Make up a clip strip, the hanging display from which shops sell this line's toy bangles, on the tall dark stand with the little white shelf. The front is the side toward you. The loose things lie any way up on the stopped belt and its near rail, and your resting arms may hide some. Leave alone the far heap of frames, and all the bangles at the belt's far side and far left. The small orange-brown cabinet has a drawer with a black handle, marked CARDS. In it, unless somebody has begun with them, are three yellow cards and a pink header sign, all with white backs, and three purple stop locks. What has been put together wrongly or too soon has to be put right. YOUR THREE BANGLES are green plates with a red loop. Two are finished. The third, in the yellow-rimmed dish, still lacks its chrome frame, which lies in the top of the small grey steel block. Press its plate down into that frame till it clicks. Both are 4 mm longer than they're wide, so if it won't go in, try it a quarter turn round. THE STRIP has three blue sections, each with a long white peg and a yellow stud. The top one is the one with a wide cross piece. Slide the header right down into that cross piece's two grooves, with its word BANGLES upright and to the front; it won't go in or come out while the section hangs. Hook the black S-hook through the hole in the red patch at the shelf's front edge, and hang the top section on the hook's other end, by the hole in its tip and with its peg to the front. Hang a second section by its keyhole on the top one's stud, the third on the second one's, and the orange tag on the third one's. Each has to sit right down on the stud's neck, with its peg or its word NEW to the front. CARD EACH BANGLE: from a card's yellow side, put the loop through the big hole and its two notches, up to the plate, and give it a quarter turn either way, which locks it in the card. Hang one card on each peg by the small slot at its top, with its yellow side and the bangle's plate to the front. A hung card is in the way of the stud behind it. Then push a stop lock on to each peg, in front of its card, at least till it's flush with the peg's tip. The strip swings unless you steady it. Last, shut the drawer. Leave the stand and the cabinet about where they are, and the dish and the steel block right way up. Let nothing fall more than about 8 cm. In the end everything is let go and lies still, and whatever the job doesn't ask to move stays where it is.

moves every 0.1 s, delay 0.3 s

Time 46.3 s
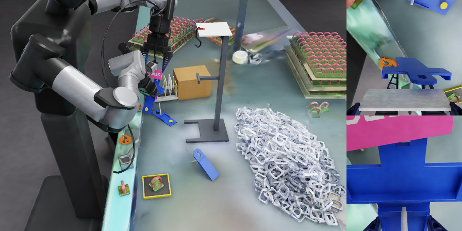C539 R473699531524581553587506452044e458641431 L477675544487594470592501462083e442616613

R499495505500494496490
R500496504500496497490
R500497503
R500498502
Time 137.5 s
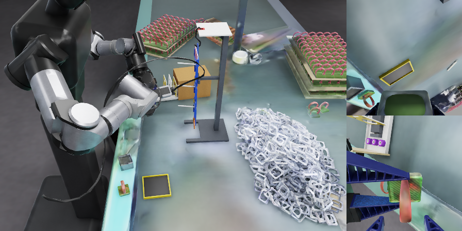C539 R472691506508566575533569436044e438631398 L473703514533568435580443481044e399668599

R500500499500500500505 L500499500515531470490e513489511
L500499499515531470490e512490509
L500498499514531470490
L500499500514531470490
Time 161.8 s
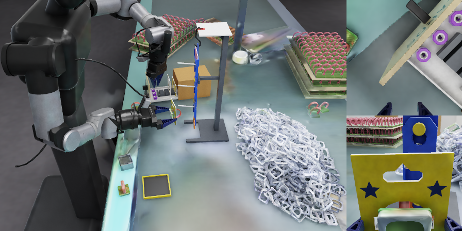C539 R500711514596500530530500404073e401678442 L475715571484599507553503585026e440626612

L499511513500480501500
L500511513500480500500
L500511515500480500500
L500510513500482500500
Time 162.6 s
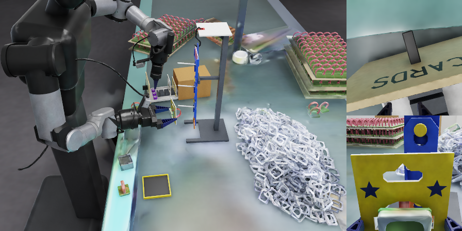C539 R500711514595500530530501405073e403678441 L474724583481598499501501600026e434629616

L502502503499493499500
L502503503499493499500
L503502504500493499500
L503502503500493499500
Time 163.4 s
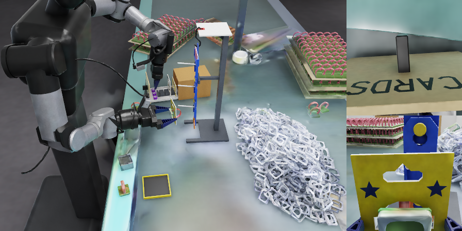C539 R500711514595500530530501405073e406678440 L473727587481598497483500598026e432630617

L503499499
L503499499
L503499499
L502499500
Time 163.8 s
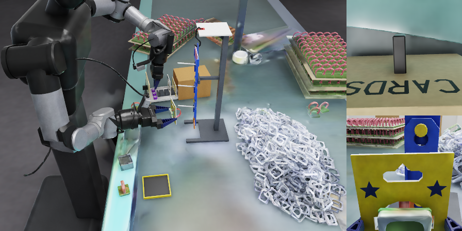C539 R500711514595500530530500405073e407678440 L473727587481598496481500598026e431630617

hold
hold
hold
hold
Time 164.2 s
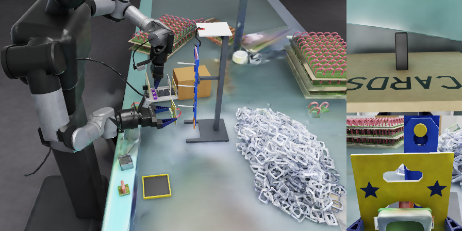C539 R500711514595500530530501405073e407678440 L473727587481598495481501598026e431629618

R505501500
R510501500499500501490
R513502501499501502490
R514500501500503501490
R515501501501503500490
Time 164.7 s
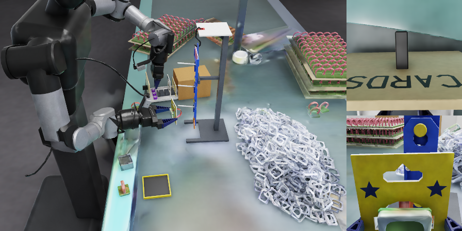C539 R502711514595501530530500405073e408678440 L473727587482598495481501598026e431629618

R514502500500503500490e514499509
R509501500e513498505
R506500503500502500490
R506501502
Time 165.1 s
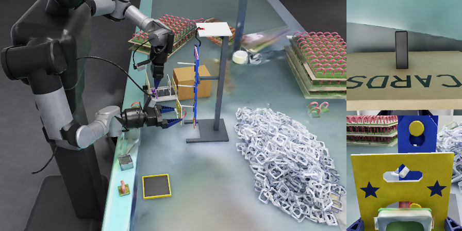C539 R508712514597502526526500403073e411677443 L474727587482598495481501598026e431629618

R507500501501502500490
R508501500
R505500501e510498503
R503502500500501500490e511497502
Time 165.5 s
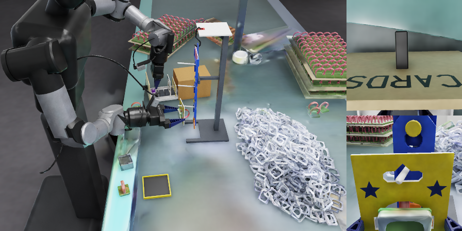C539 R510712514597502523523500403073e415677445 L474727587482598495481501598026e431629618

R503504501
R502504501
R500501502
hold
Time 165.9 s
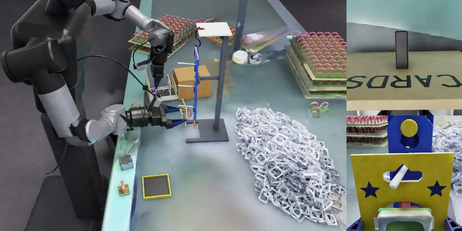C539 R512713514598502522522500402073e417676446 L474727587482598495481501598026e431629618

hold
hold
hold
hold
hold
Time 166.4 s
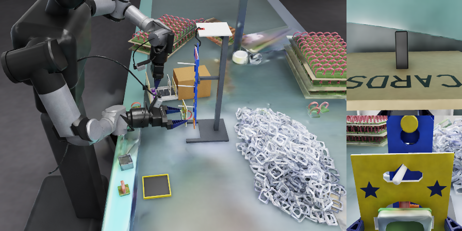C539 R512713514597502522522500402073e418676447 L474727587482598495480501598026e431629618

R500500500500501500514
R500500500500501500513
R500500500500500500508
hold
hold
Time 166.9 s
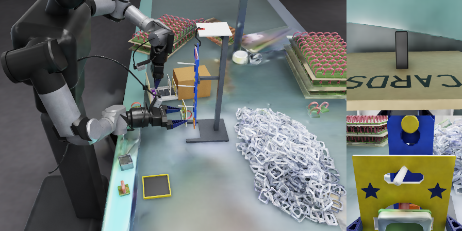C539 R512713515598502522522501402084e418676447 L474727587482598495480501598026e431629618

hold
hold
hold
hold
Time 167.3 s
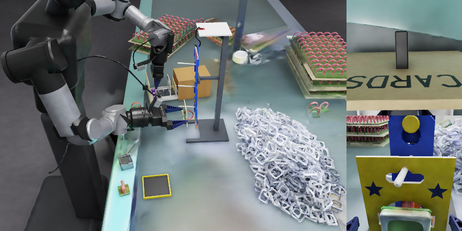C539 R512713515598502522522501402084e418676447 L474727587482598495480501598026e431629618

hold
hold
hold
hold
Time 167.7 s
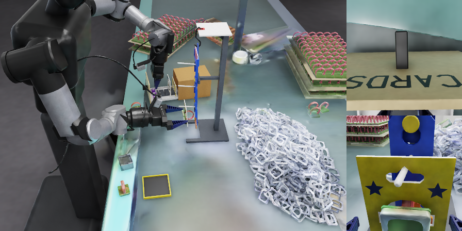C539 R512713515598502522522500402084e418676447 L474727587482598495480501598026e431629618

hold
hold
hold
hold
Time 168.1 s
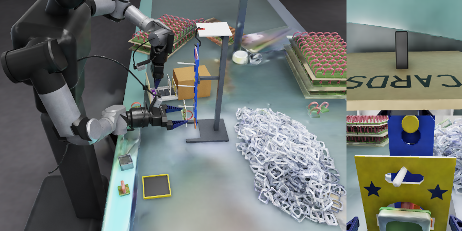C539 R512713515598502522522500402084e418676447 L474727587482598495480501598026e431629618

hold
hold
hold
hold
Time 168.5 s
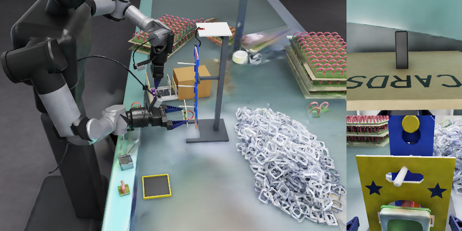C539 R512713515598502522522500402084e418676447 L474727587482598495480501598026e431629618

hold
hold
hold
hold
